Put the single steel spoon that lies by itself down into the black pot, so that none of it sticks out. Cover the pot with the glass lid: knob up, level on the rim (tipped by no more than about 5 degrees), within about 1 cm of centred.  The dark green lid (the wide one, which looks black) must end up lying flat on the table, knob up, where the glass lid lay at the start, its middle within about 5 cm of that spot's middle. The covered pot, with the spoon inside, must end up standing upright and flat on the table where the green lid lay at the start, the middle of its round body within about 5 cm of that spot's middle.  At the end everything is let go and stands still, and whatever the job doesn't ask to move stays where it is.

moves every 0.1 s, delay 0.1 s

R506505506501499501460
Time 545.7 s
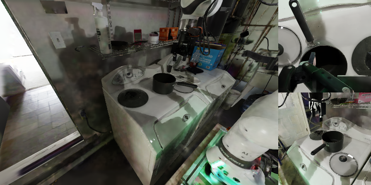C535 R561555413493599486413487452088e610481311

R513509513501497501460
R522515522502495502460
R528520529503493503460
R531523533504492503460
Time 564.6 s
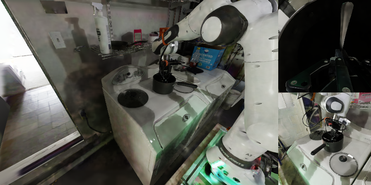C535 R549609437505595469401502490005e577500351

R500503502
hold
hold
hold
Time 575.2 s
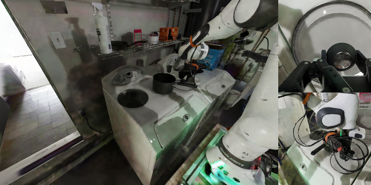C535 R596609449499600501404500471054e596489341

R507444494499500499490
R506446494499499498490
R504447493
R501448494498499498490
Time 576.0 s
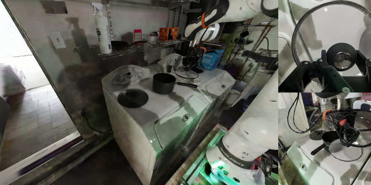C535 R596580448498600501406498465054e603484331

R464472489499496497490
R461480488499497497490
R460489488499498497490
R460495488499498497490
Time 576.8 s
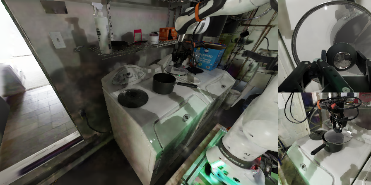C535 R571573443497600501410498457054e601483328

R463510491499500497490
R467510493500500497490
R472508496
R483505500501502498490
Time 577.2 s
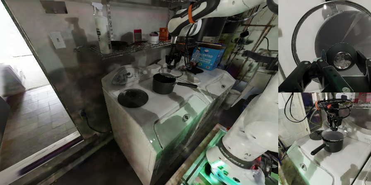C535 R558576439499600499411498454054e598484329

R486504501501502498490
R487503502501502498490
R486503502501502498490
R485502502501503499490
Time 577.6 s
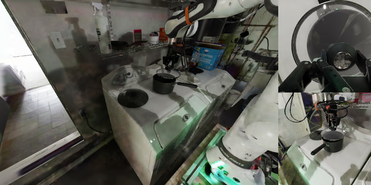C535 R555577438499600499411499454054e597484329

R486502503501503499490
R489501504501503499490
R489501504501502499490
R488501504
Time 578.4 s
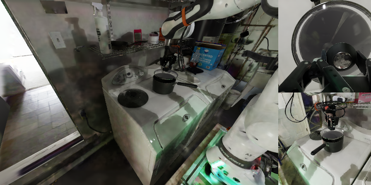C535 R550578437500600499411499454054e595484330

R495499505501503499490
R495499505
R495499504
R496500504
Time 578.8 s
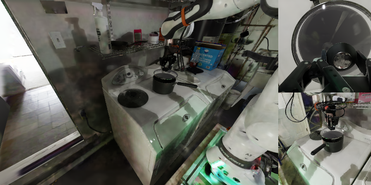C535 R549578438500600499411499455054e595485330

R498500503
R501500502
R502500501
R503500500
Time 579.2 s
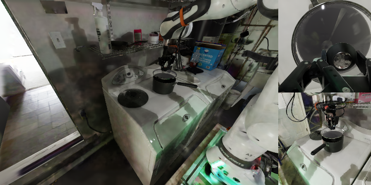C535 R548578438500600499410500456054e594485331

R502499500
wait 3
R501505498498499499490
R501511498496499498490
R501515498495499497490
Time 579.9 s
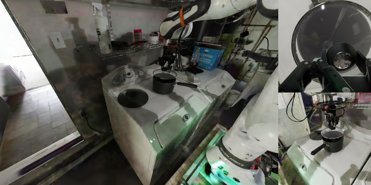C535 R549578439500600499410500456054e594485331

R501518498494499497490
R501513498494499498490
R500510498495499499490
R500508498496499500490
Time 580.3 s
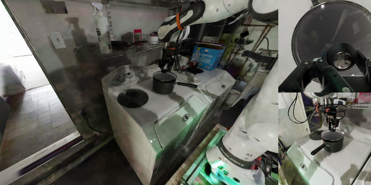C535 R549584439504600496410502456054e591486334

R500507497498499501490
R500507497
R500507497501499503490
R500508498503499504490
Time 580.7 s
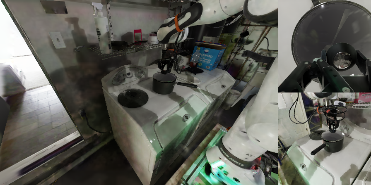C535 R549585439505600496410502456054e591487334

R500509497503499504490
R500509495503499504490
R501506494503499504490
R501505494502499503490
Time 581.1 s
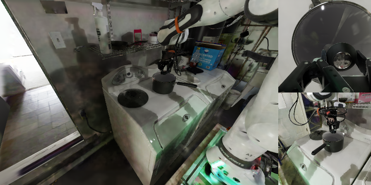C535 R548587440503600499410502456054e591487334

R501505493501499503490
R501504494
R501504494
R501504494
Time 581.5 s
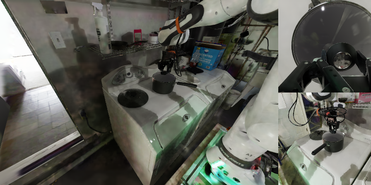C535 R548587440502600500410502456054e592486333

R501504494
R501504494
R501504494
R501503496
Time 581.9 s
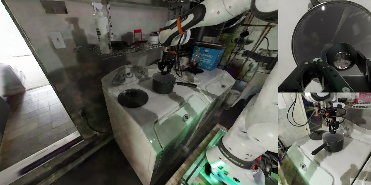C535 R549587439500600501410501456054e593486332

R501503497
R501503498
R500503498
R500503498
R500503498
R500503498
R501503498
R500502498
R500502498
R500502498
R501502498499500500521
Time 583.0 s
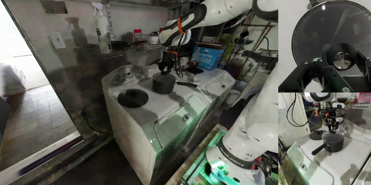C535 R549587439500600501411500455054e593486332

R501502498499500500521
R500502498499500500521
R500500501500501500515
R498494506501501500507
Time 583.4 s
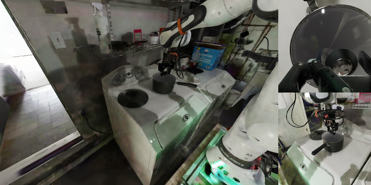C535 R549590437500600499411500455072e593486332

R498492507
R498492507
R498494506
R499496504
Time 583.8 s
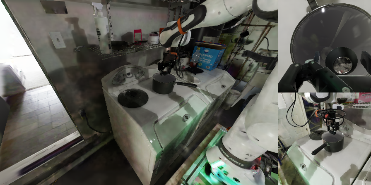C535 R549588438500600500411500455075e593486332

hold
hold
hold
R502492500
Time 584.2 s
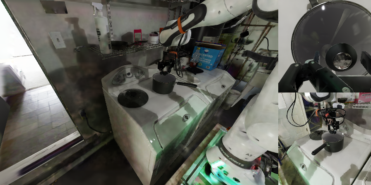C535 R549587438499600500411500455075e593486332

R503483500
R502470501
R501460500
R493457495500498499500
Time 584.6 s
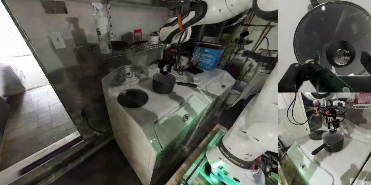C535 R549582439500600499410499456075e593485332

R486457490501497499500
R476470485501495499500
R470482482501495498500
R466496480501495498500
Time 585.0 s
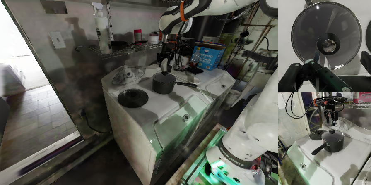C535 R543572437498600499412498453075e594485330

R465505480501496497500
R466511481501496497500
R467516483501496497500
R467520484501496497500
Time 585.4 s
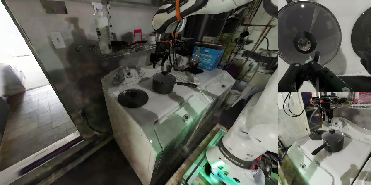C535 R530572429499600498414498449075e592485329

R467522486502496498500
R465523487503497499500
R464523488503497499500
R464523487503497499500
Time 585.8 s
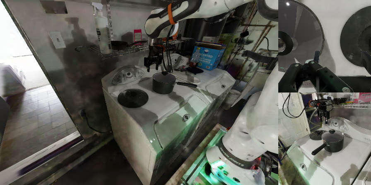C535 R519578424500600497416499445075e588486330

R464523487503497500500
R463524487503497500500
R463525488503497500500
R464526488503497500500
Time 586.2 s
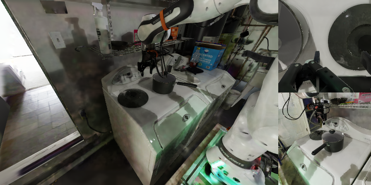C535 R510583419501600498418499443075e584487331

R463527489503497500500
R464528489502497501500
R464528490502497501500
R465528492502498501500
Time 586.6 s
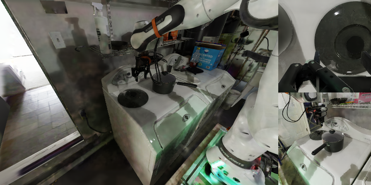C535 R499592413501600498420500440075e578490332

R468525494
R472522495502499501500
R481515499
R484512500
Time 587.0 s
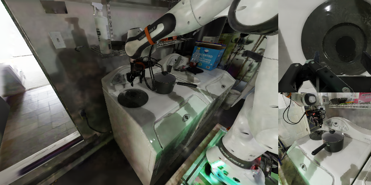C535 R492598410502600498421500439075e574492334

R486511500
R486510500
R486510499
R486510499
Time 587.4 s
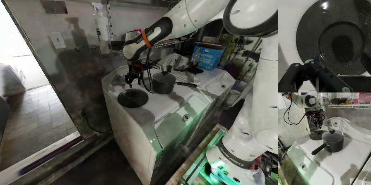C535 R489601409502600498421500438075e572493334

R488508500
R489508500
R489508501
R489508500
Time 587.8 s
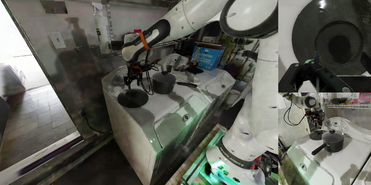C535 R488603408502600498421500438075e570494335

R490507501
R492505501
R493503502
R493502502
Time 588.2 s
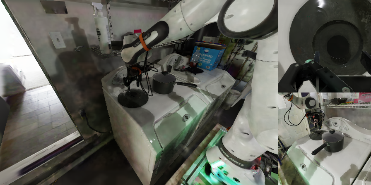C535 R487604408502600498421500438075e570495335

R493502502
R494502502
R495502501
R498502501
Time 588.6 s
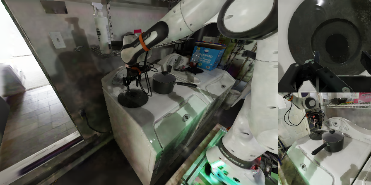C535 R485604408501600499421500438075e569495335

hold
hold
hold
hold
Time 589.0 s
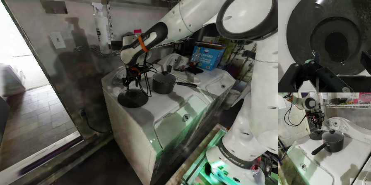C535 R485605409500600500421500439075e569495335

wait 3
R501508499
R501516498
R501523498
R501526498
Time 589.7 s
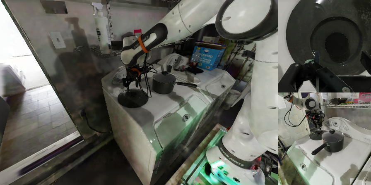C535 R485607409500600500421500439075e568496335

R501524499
R501518499
R500514499
R500511499
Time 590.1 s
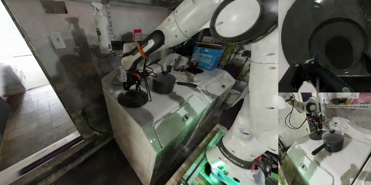C535 R485614409501600500421501439075e566497337

R501510499
R501508498
R501509498
R501509498
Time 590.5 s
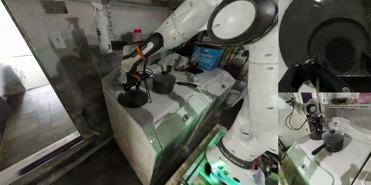C535 R485616409501600500421501439075e565498337

R501508498
R501506498
R500504498
R500502498
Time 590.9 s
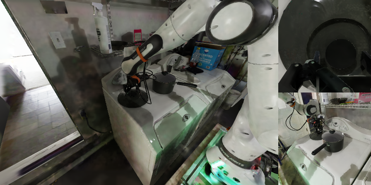C535 R485618409501600500421501439075e565499337

R500501498
hold
hold
hold
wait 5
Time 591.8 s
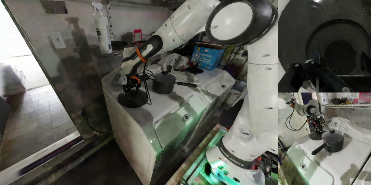C535 R485619408501600500421500439075e565499337

hold
R501499501500499500460
R501499501500499500460
R501499501500499500460
R501499500500500500460
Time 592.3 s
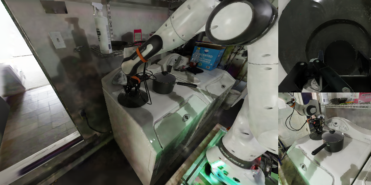C535 R485619408501600500421500438059e565499338

R500499500500500500460
R500499499500500500460
R500499499500500500460
hold
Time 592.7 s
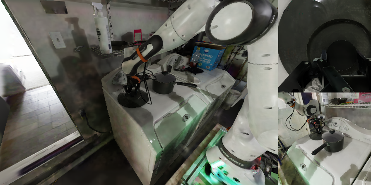C535 R485619408500600500421500438054e565498338

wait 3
R502489500
R505478501
R508464502
R511450503
R514438503
R515433504
R516432505
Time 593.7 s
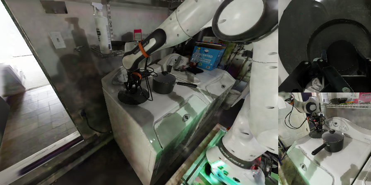C535 R487610409500600499421499438054e568496336

R516434506
R518436508
R519438509
R522440511
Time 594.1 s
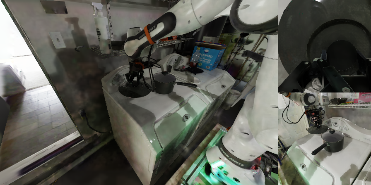C535 R491593409499600498421498438054e576491332

R525441512502500498490
R530444514502500498490
R533446515502500498490
R538451516502499498490
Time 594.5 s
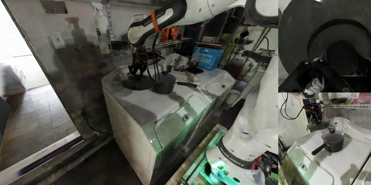C535 R496582411499600499421498438054e581488330

R542455517502499498490
R545461517502500498490
R548467517
R551474516
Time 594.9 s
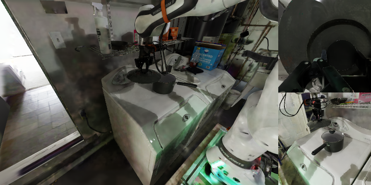C535 R509572416499600499421499438054e587485328

R552479515
R553483514
R553485513
R553486513502499498490
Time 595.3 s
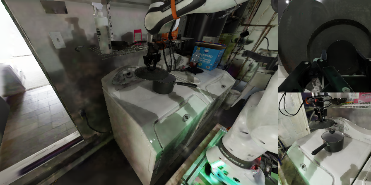C535 R521570421500600499421499438054e592484326

R552486514502499498490
R551486514
R550486515
R550487516
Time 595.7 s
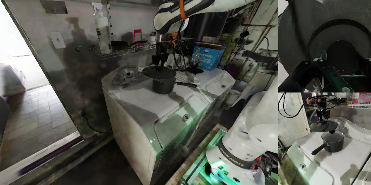C535 R537571425501600499421500438054e597483325

R550487517503500499490
R550487517503500499490
R550487518504500499490
R549487518504500499490
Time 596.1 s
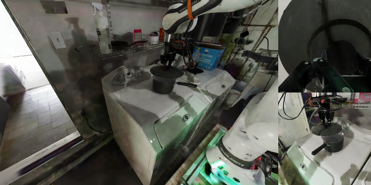C535 R551571429502600498421500438054e601482324

R549487519504499499490
R549486519504499500490
R549486520504499500490
R549487520504500499490
